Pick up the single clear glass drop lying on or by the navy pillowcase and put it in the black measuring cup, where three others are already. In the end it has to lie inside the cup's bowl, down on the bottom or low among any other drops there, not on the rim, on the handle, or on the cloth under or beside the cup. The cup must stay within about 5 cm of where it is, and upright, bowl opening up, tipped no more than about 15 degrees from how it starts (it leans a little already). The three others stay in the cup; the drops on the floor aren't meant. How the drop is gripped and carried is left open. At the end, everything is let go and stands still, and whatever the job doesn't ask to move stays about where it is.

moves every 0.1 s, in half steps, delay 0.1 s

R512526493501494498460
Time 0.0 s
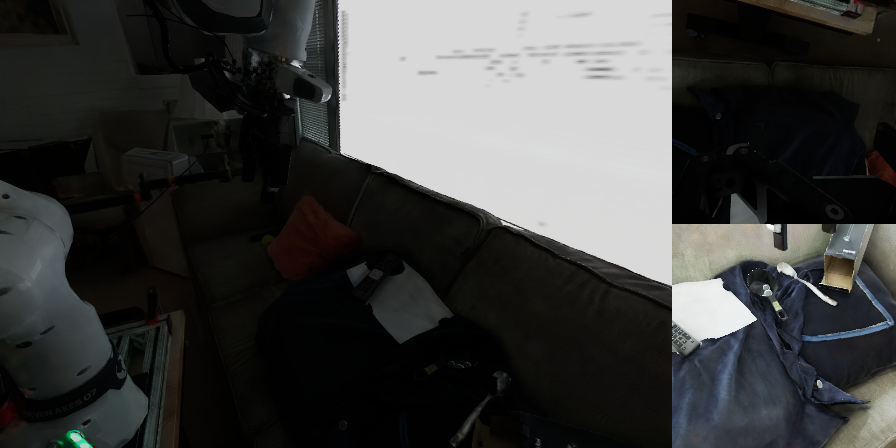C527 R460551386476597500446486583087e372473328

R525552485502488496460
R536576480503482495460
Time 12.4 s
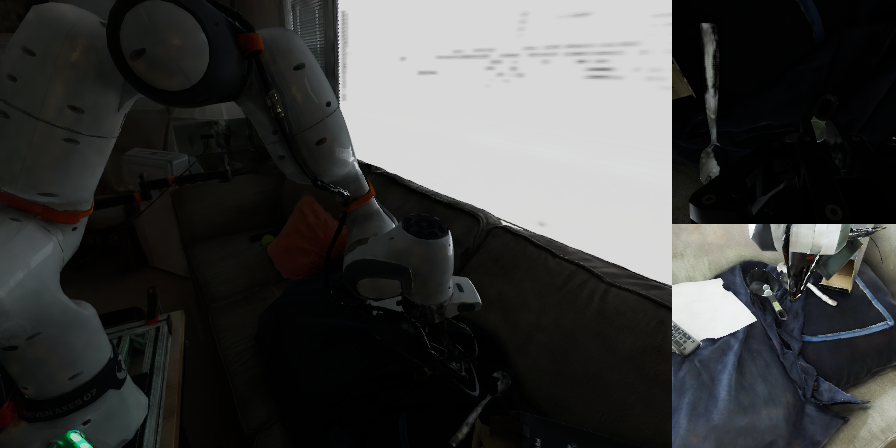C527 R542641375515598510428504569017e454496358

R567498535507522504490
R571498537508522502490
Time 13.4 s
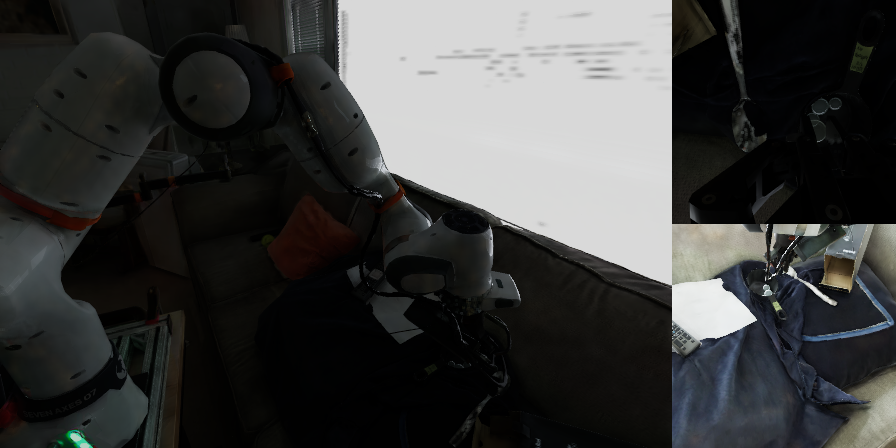C527 R563641381519598512441502581017e460506362

R516498521
R513498520
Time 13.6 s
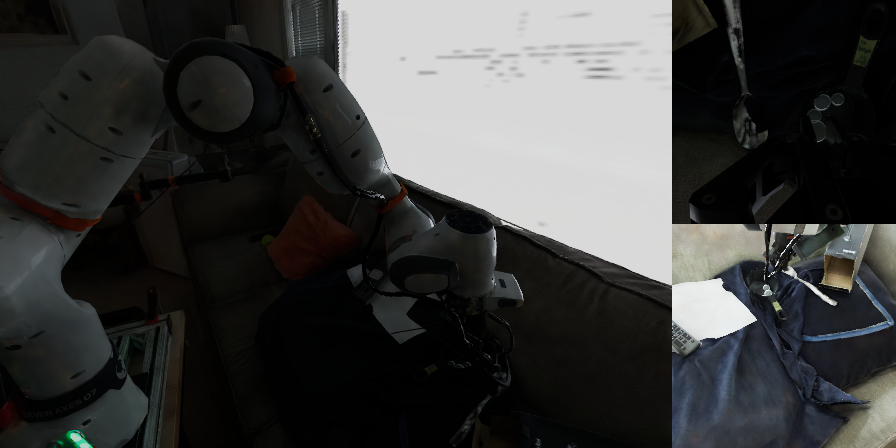C527 R564641382519597512441502581017e461507362

R506496519
R503496517
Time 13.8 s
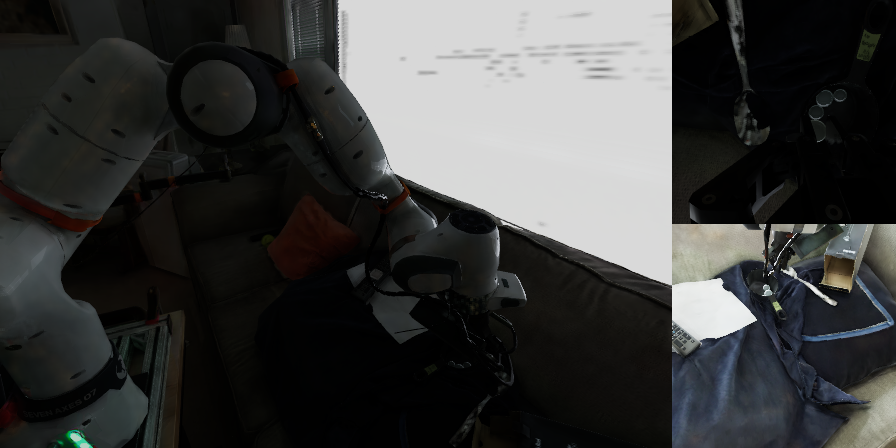C527 R566641382519597512441502581017e462508362

R499496515
R497496516500498504490
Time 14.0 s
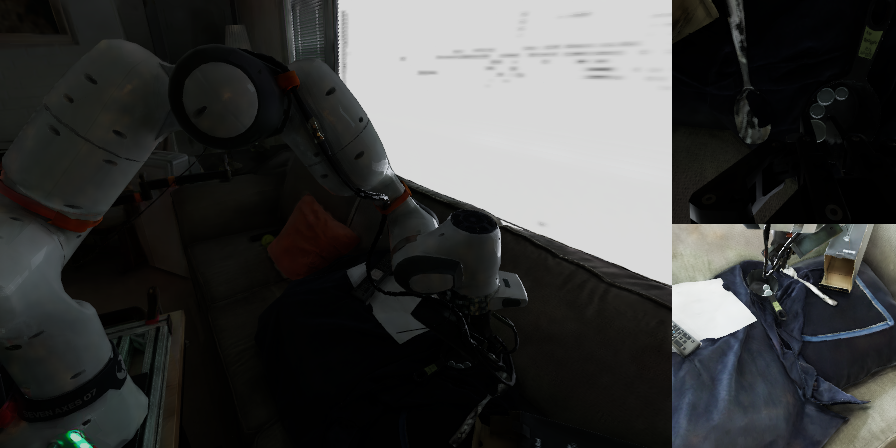C527 R566641382519597512441502581017e462509362

R495496515500498504490
R495494515500498504490
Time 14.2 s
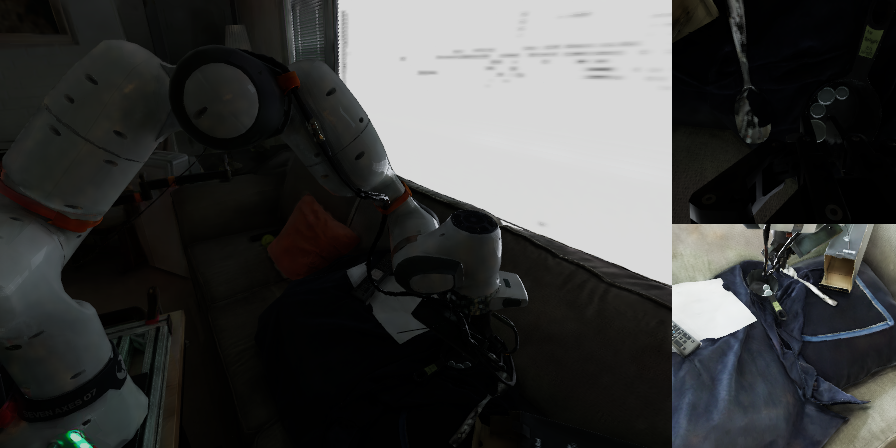C527 R566641382519597512441502581017e462509362

R496494513
R497496510
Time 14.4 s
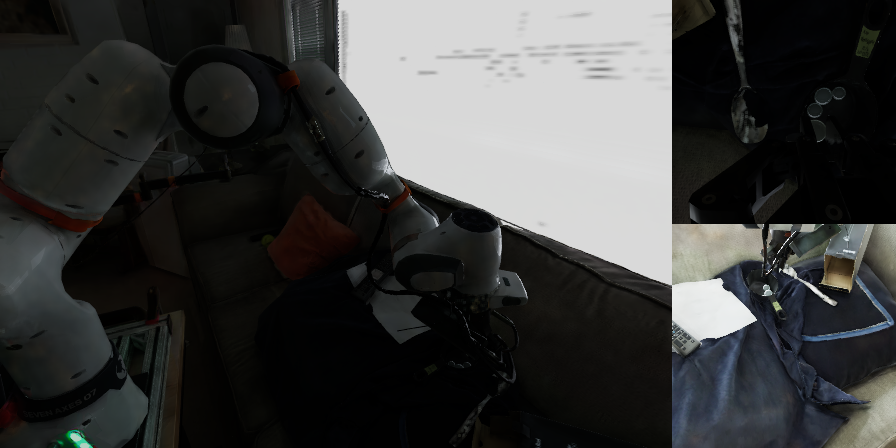C527 R566641383518598512441501580017e462509363

R498498504
hold
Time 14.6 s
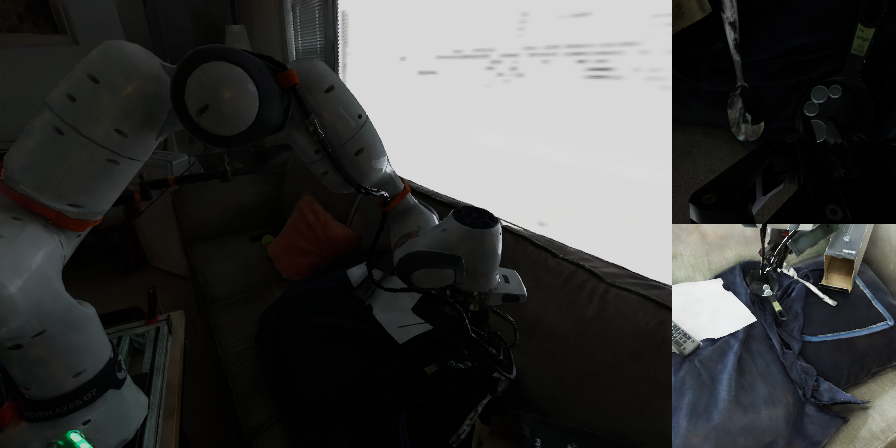C527 R566641384517598512440501580017e461509364

hold
hold
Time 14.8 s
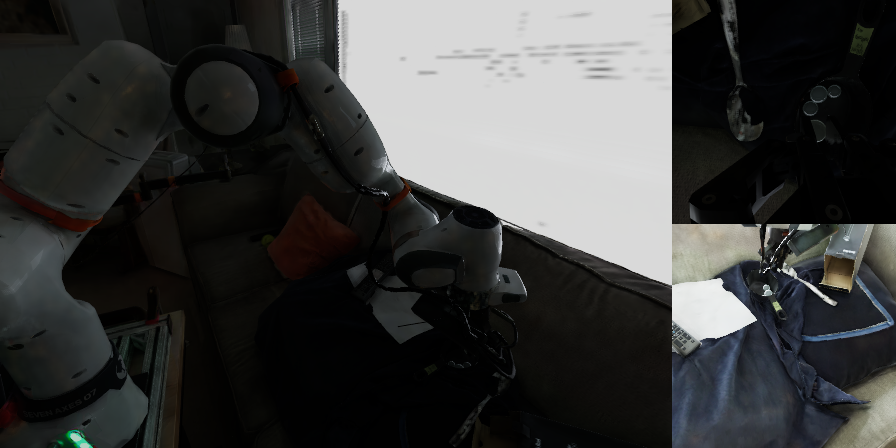C527 R566641384517598512440501580017e461509364

hold
hold
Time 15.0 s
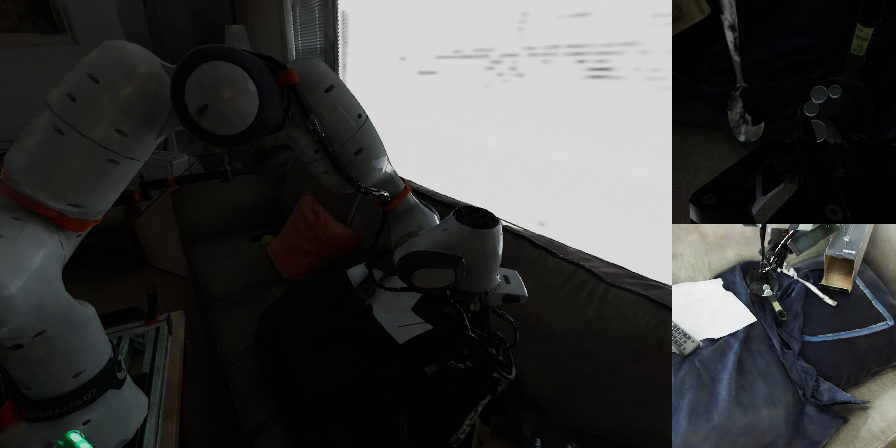C527 R566641384517598512441501581017e461509364

R499518524
R500534547
R500532547
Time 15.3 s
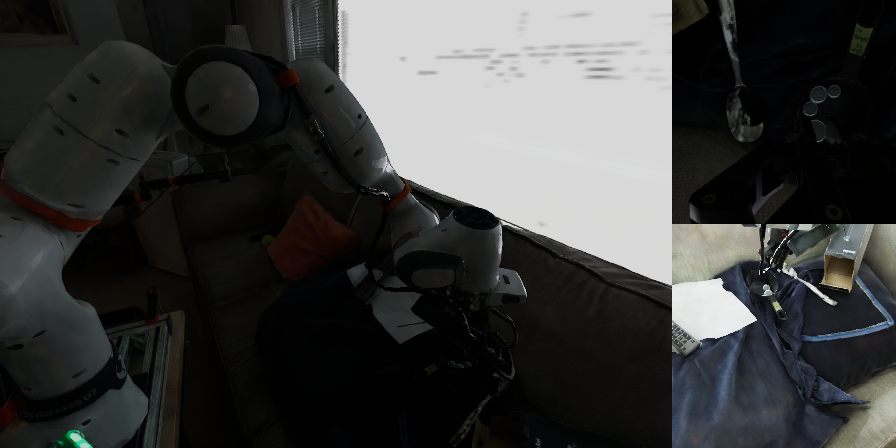C527 R565641385517598512441500580017e462509364

R505544545
R512548535
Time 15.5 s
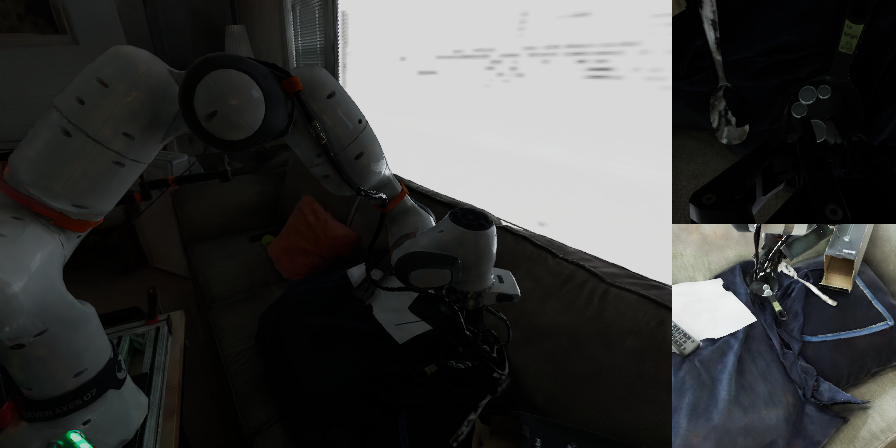C527 R564644389516598512440500580017e462511366

R516550526
R520548523
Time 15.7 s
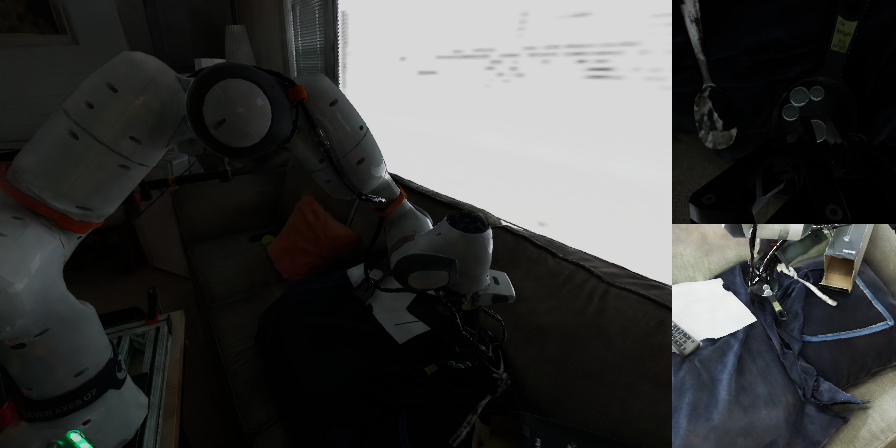C527 R564647391515598512439500579017e463514367

R519538520
R520532519
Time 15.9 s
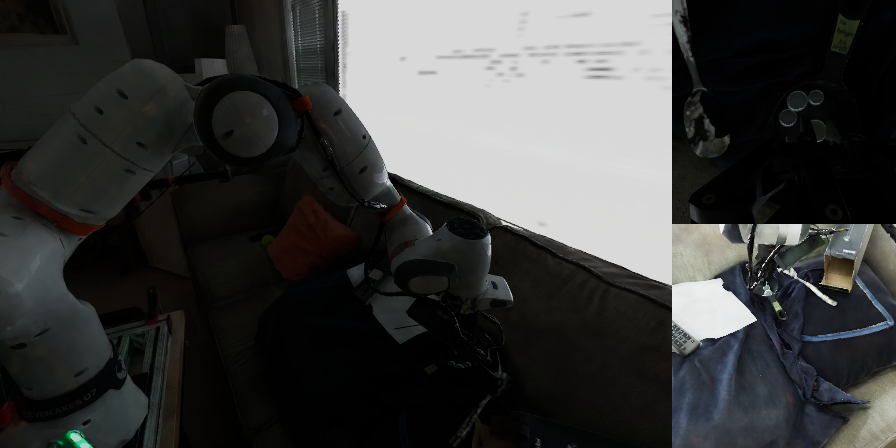C527 R564651392514598512439499579017e464517368

R519524516503504495490
R518522513503504495490
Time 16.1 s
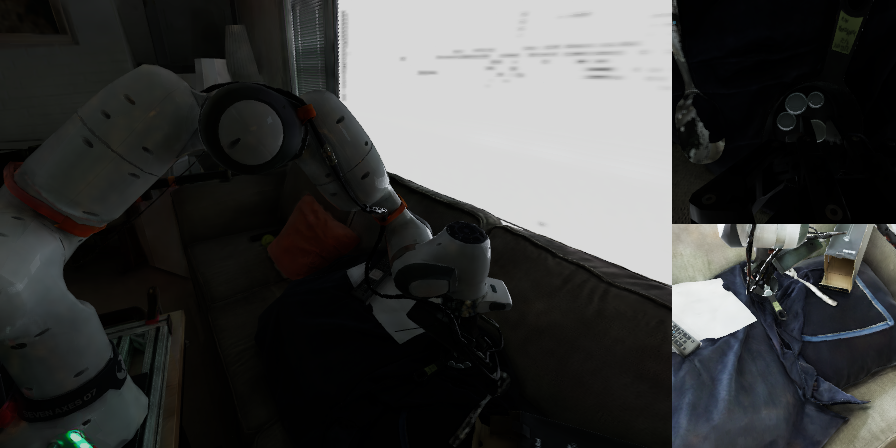C527 R565653393514598512439499579017e465519369

R517520511503504495490
R517520511503502495490
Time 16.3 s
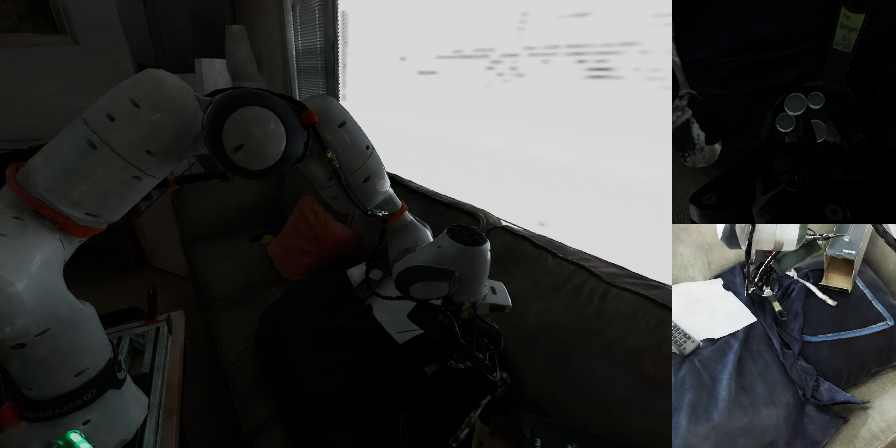C527 R565655394514598512439499580017e465520369

R518522509503502495490
R516516508501502494490
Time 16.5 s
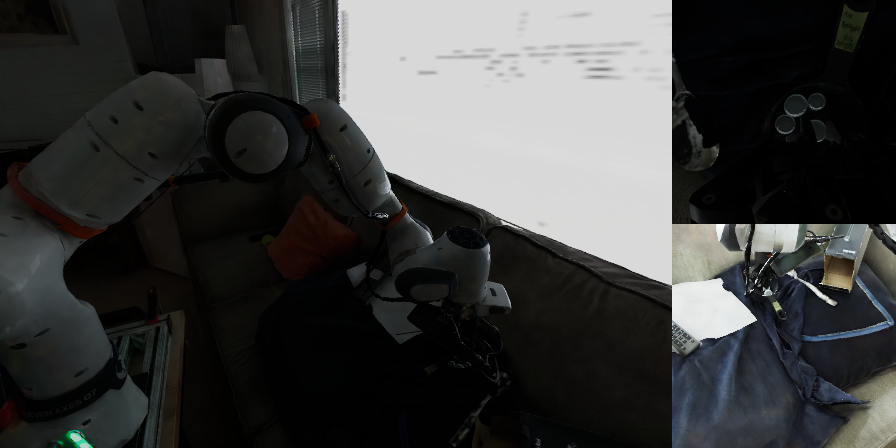C527 R565656394514598512439499579017e466521369

R514512507501504494490
R513506504503504495490
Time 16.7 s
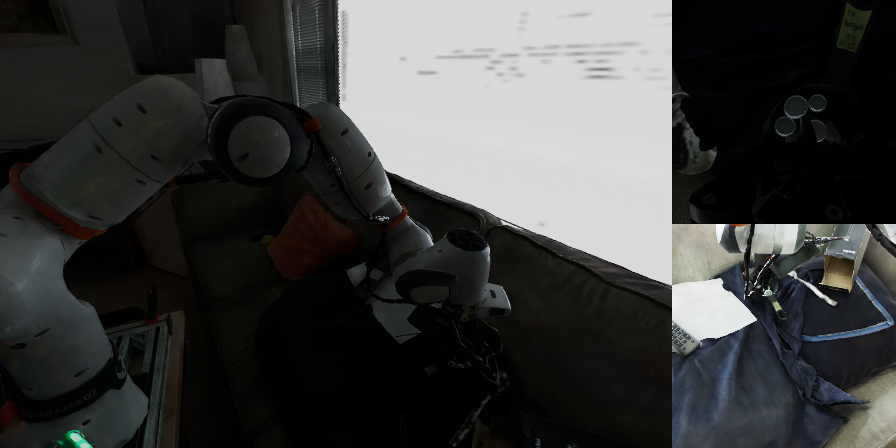C527 R566657394514598512439499579017e466523369

R513502506503504495490
R513500506503502495490
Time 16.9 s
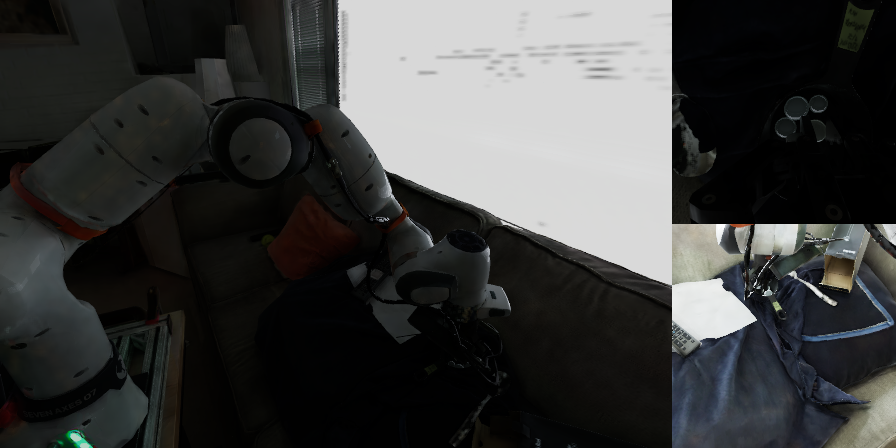C527 R566658394514598512439499580017e466523369

R511500505503502495490
R510502503
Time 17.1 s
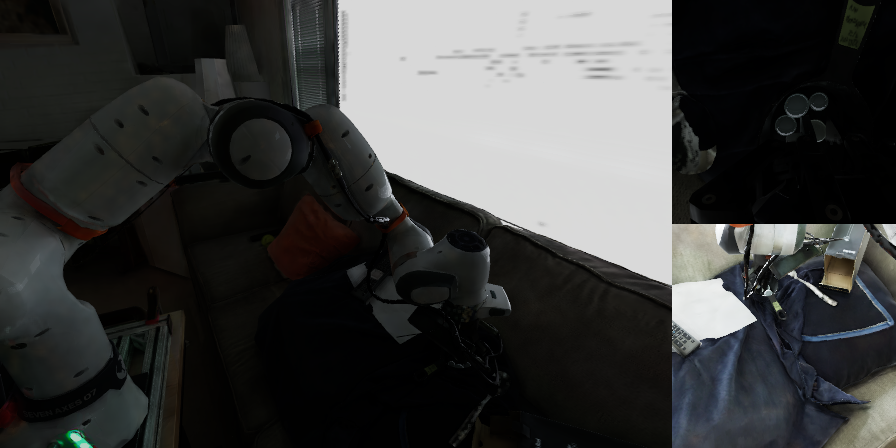C527 R566658395515598512440499580017e466523369

R506502501
R504502497
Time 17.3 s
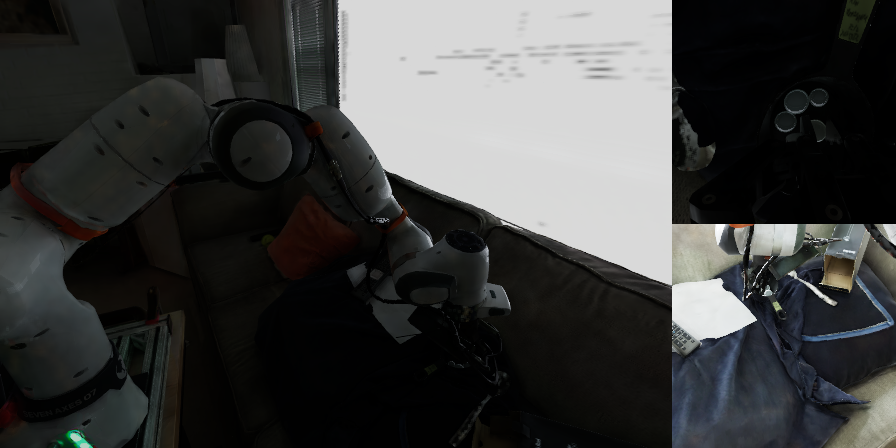C527 R567658395516598512440500580017e467523369

hold
hold
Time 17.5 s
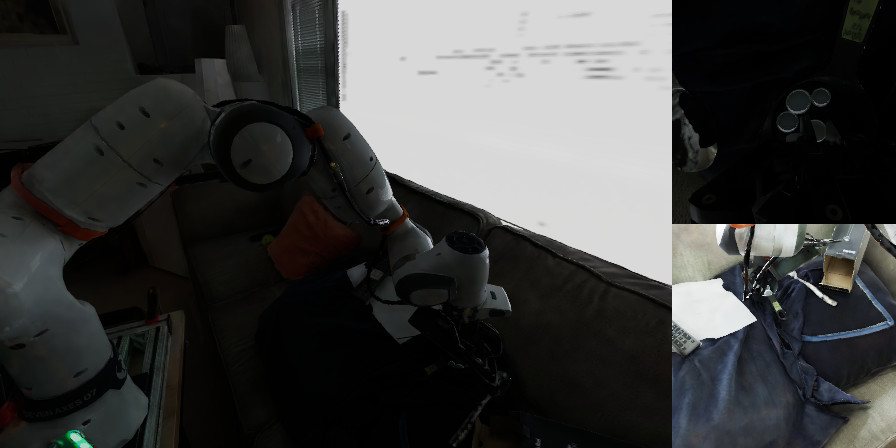C527 R567658395516598513440499580017e467524369

hold
hold
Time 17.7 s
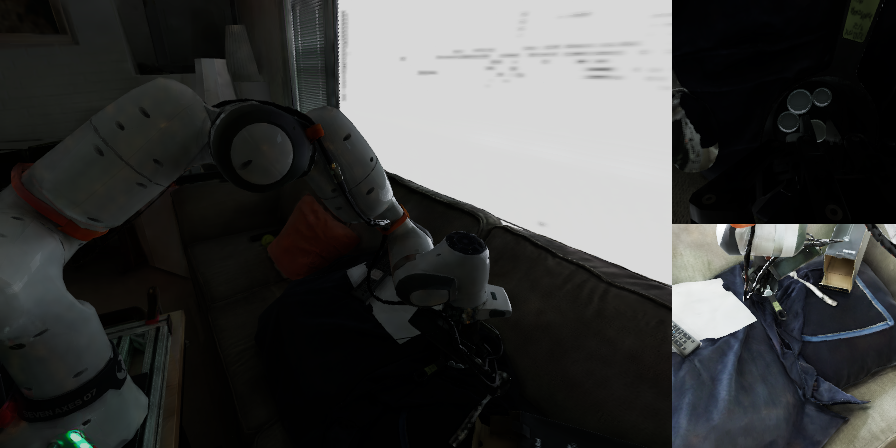C527 R567658395516598513441499580017e467524369

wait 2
R498500499498500499514
R498500499498500499512
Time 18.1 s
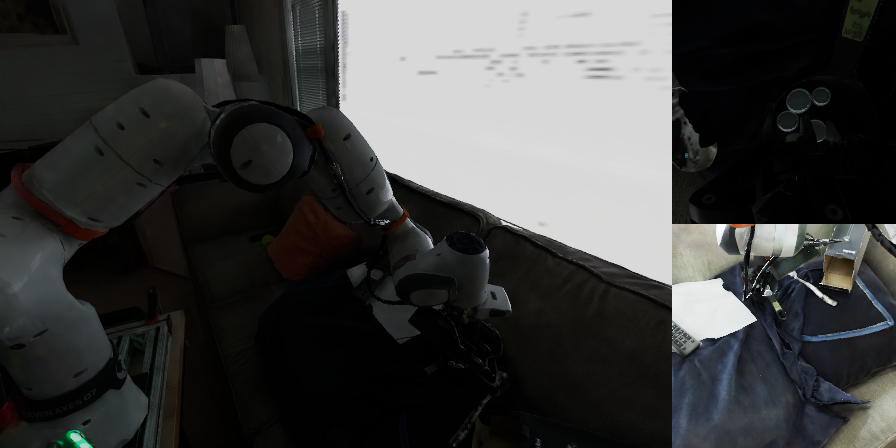C527 R567658395516598513440499580017e467524369

R498500499498500499512
hold
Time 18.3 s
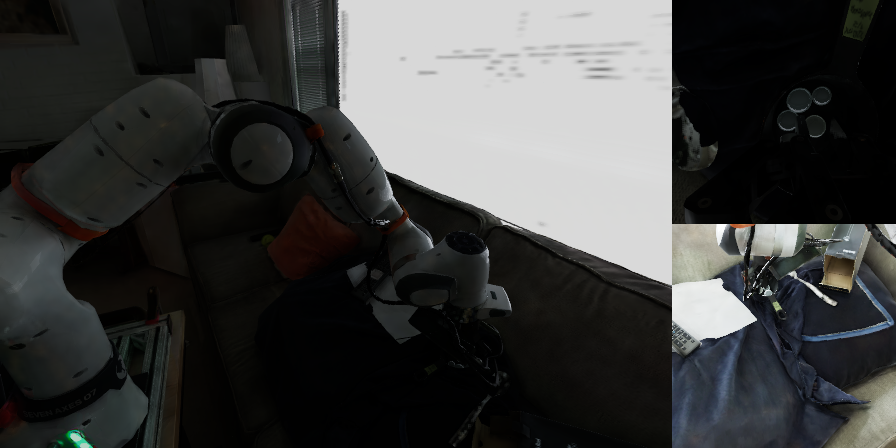C527 R568658395517598513440500580027e467524369

hold
hold
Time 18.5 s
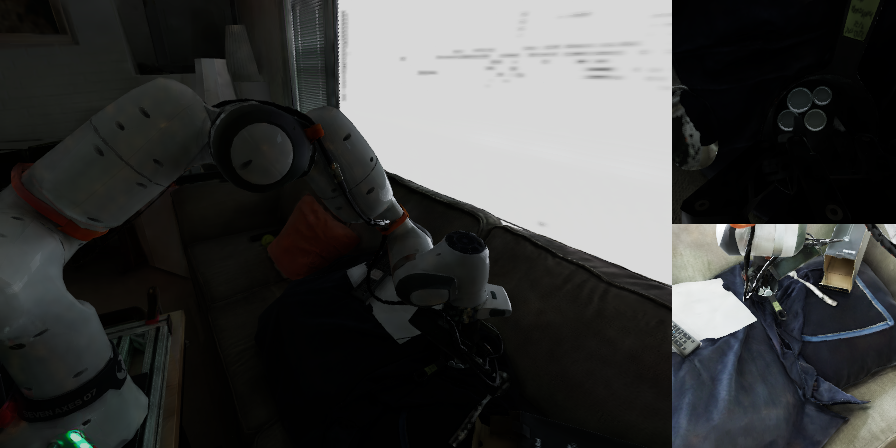C527 R568658395517598513440500580029e467524369

hold
hold
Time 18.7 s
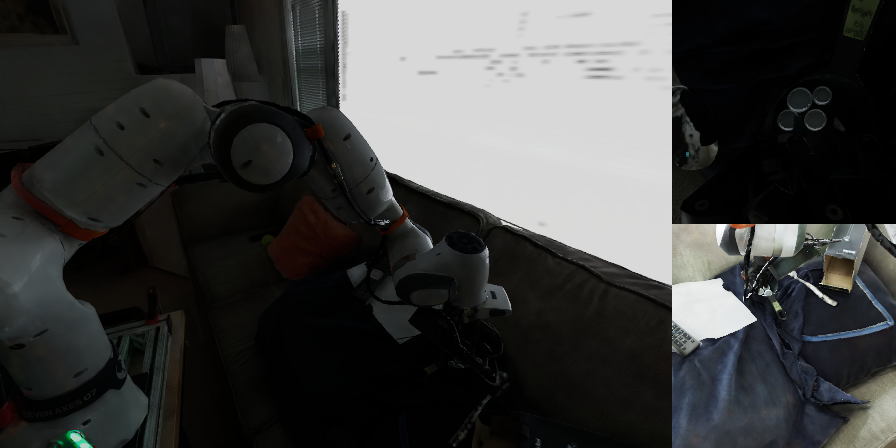C527 R568658395517598513440500580029e467524369

hold
R497498496
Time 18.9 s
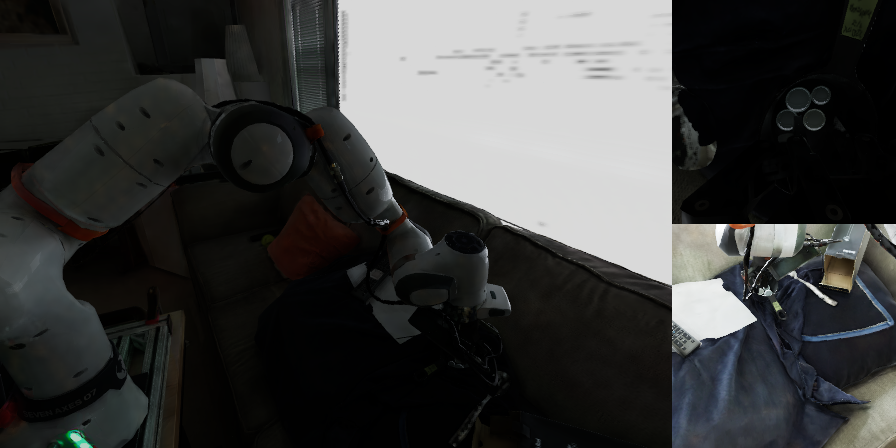C527 R568658395517598513440500580029e467524369

R497498496
R496478494
R493458492
R486422489
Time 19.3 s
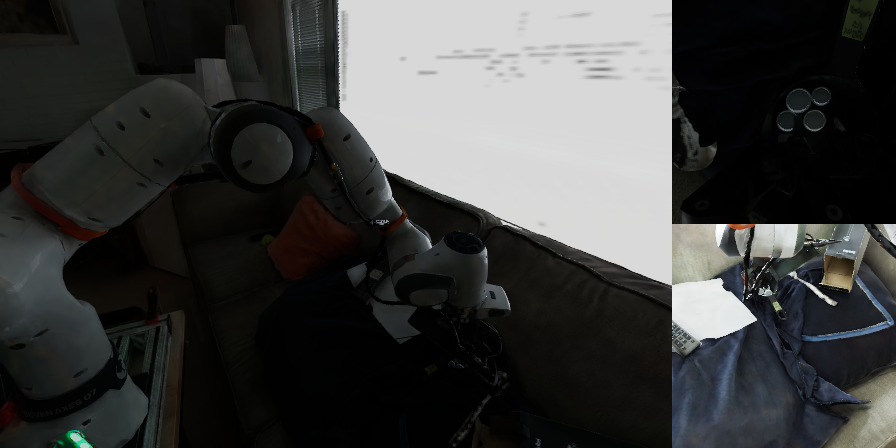C527 R568658395517598512440500580029e467523369

R476390486
R469382485501500503540
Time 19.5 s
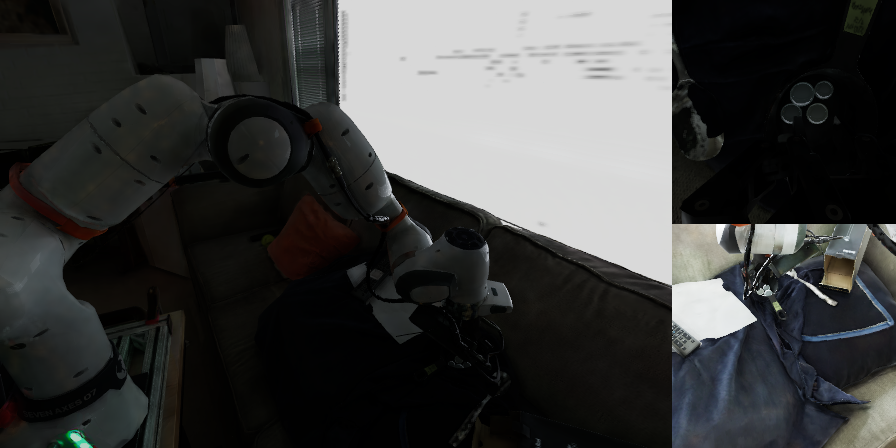C527 R568654394518598512441501580029e466521369

R462388486500500504540
R461422488500498509540
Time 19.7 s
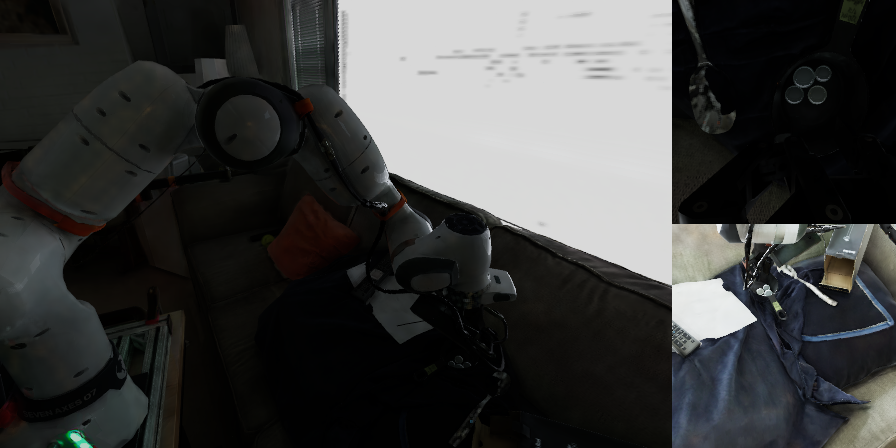C527 R569646394520597512441502581037e463515368

R462454491500498509540
R468478493500498509537
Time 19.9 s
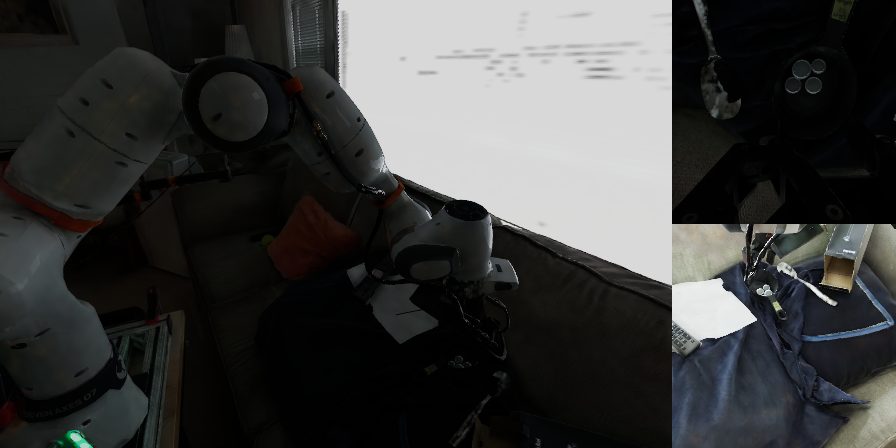C527 R568640393520597512441502580056e461511367

R473490496500500509527
R477492498501500507518
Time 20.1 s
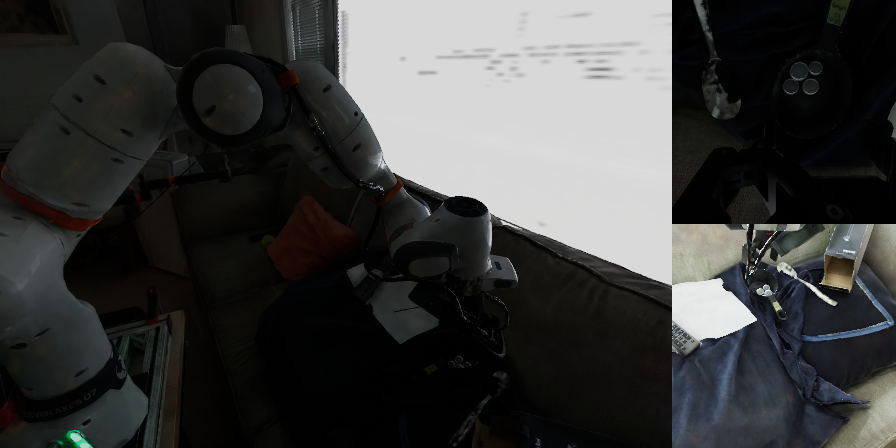C527 R567639393520597512441502581075e461509367

R481490498501498507508
R485488499
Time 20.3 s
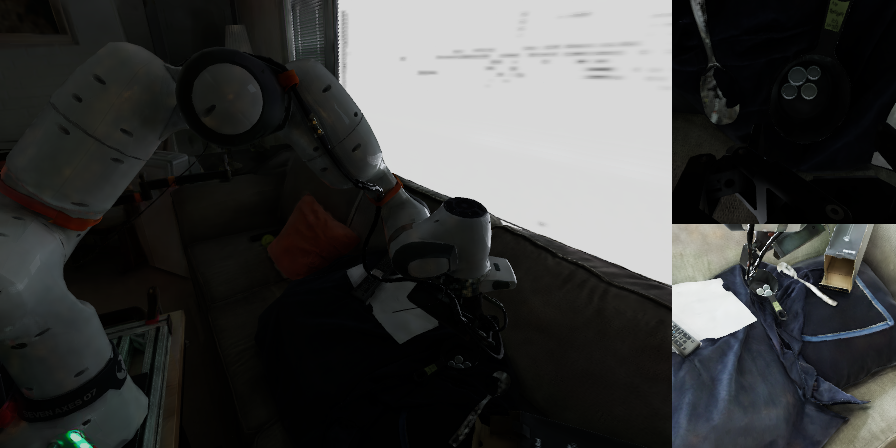C527 R565640392518598512441501581088e460509367

R491488500
R496490500
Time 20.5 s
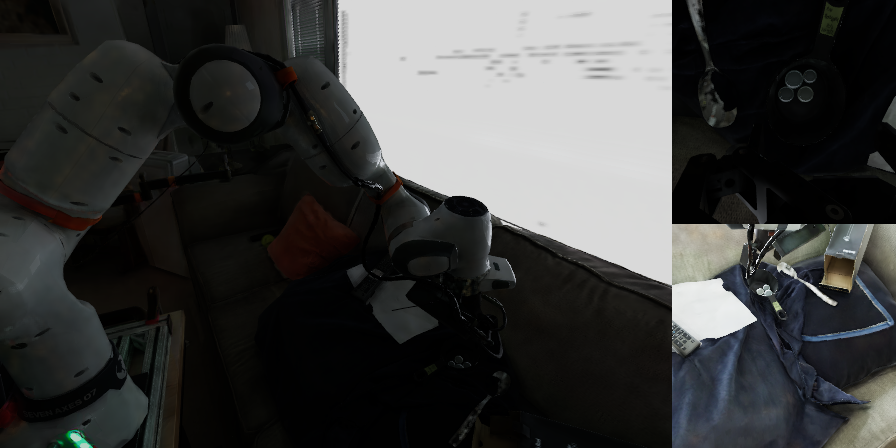C527 R564639392517598512441500580088e460508367

hold
hold
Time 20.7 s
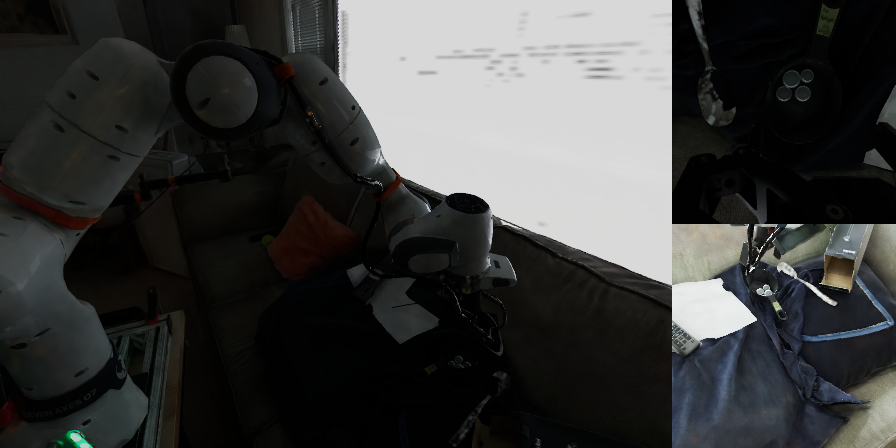C527 R564638392516598513441500580088e460508367

R501504498
R503504499
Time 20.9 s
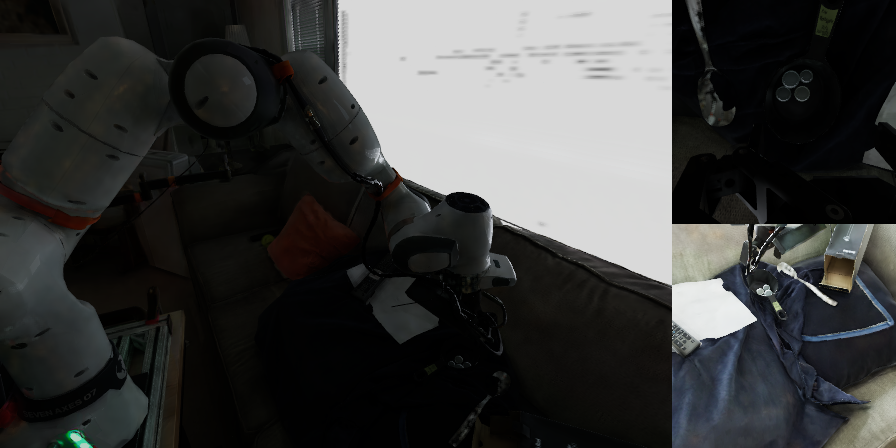C527 R564638392516598513441499580088e459507366

R503504499
R504502500
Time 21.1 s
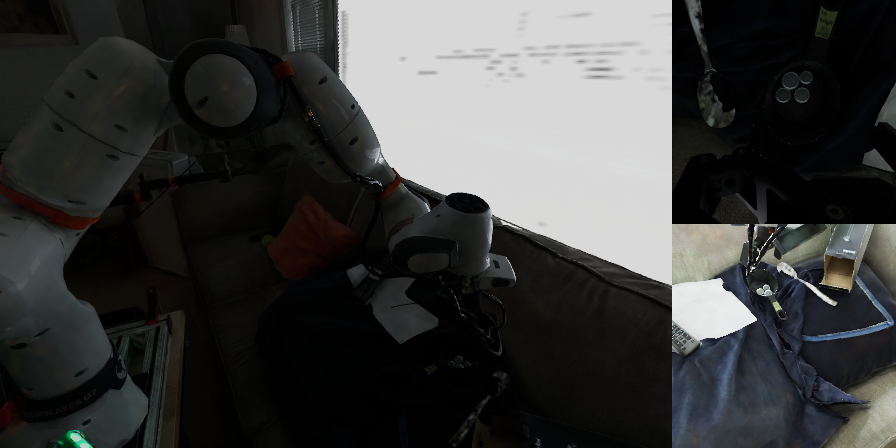C527 R563638392516598512440499580088e459507366

R504502500
R504502500
R504502500
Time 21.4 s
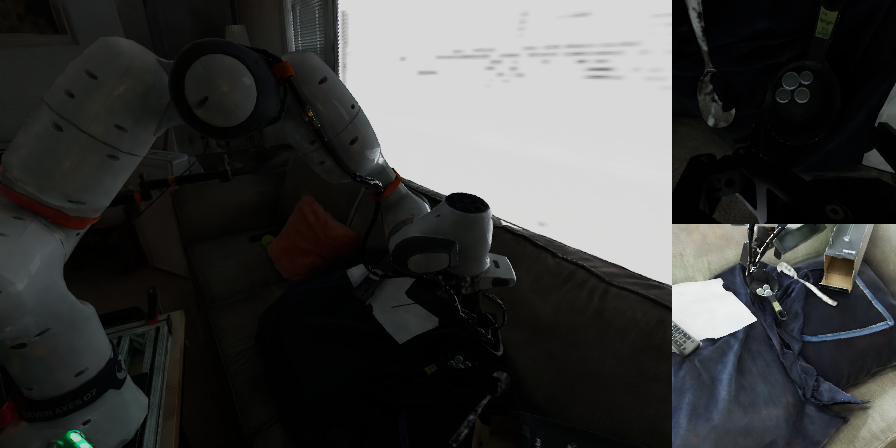C527 R563638392516598512440500580088e459507366

R504502500
R504502500
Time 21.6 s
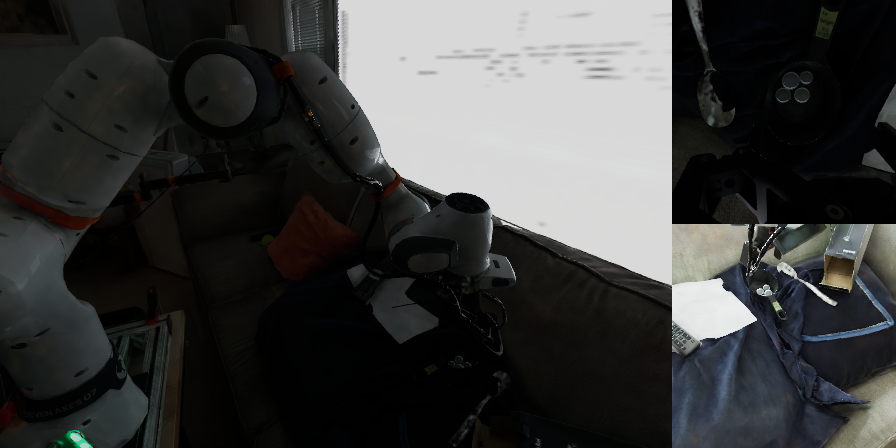C527 R563638392516598512440500580088e459507366

R504502500
R504502502
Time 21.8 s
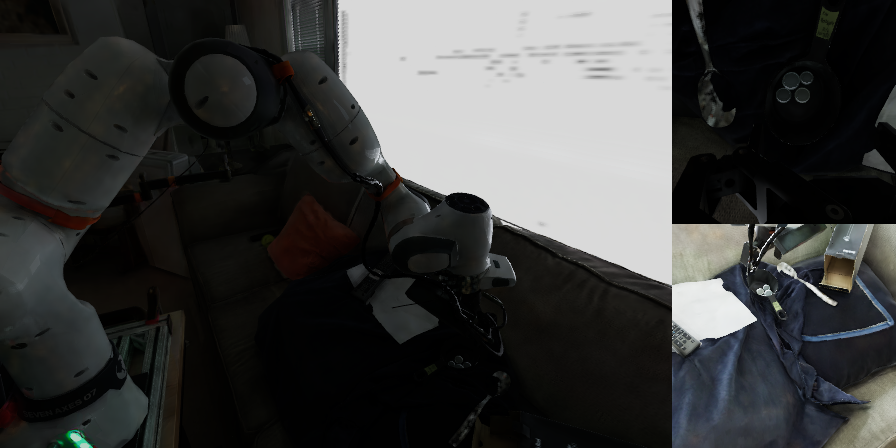C527 R564638392516598512440500580088e459507366

R504502502
R504502502
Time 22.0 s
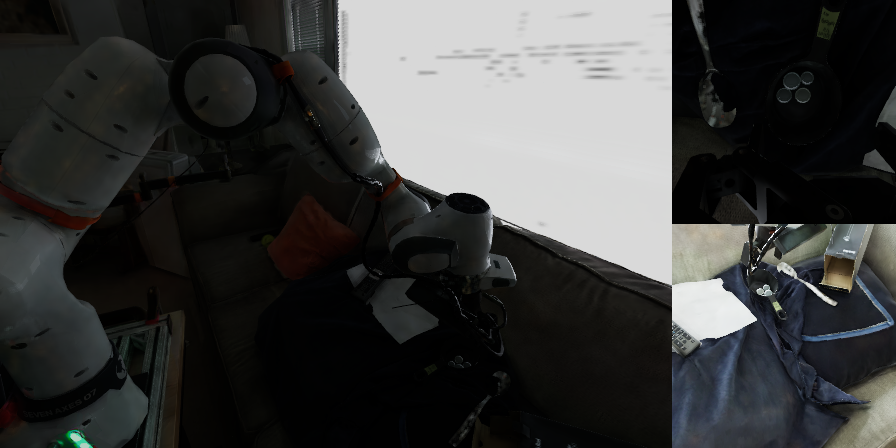C527 R564638392516598512440500580088e459507366

R504502502
R504502502
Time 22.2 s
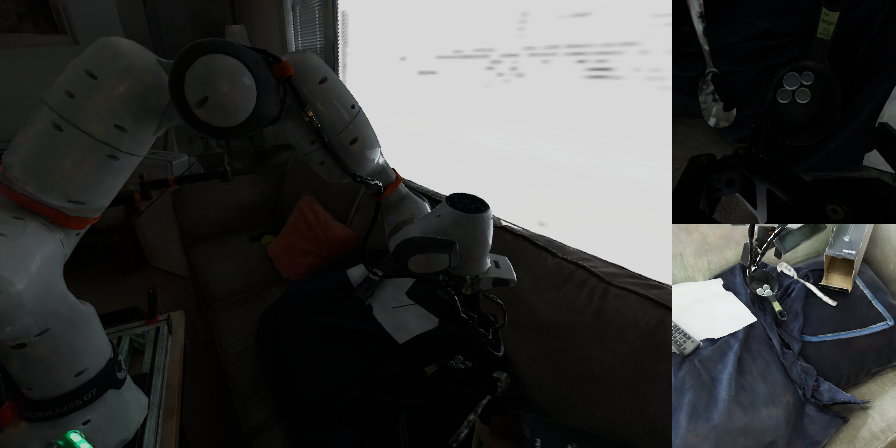C527 R564638392516598512440500580088e459507366

R504502502
R504502502
